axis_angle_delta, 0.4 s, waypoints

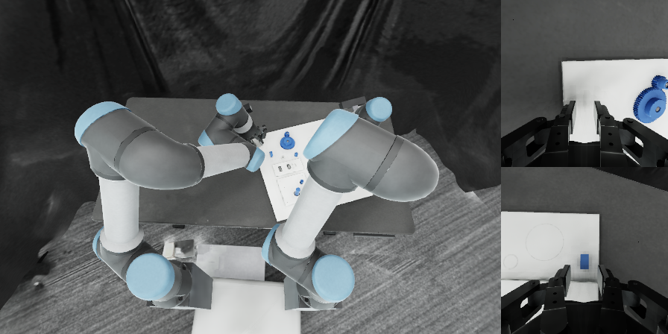R 585 -388 61, 37 12 -92, 30 -95 0, 33. L 536 -45 38, 7 -34 -94, 26 -90 34, 22. Camera -92 -42 1046, 46 2 -89, 1 -100 -2

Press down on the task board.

right position: -7.8 8.5 2.1; rotation: -0.08 0.99 -0.08 8.1; gripper: 3.3
left position: 0.0 0.0 0.0; rotation: -0.93 0.37 -0.05 0.1; gripper: 2.3
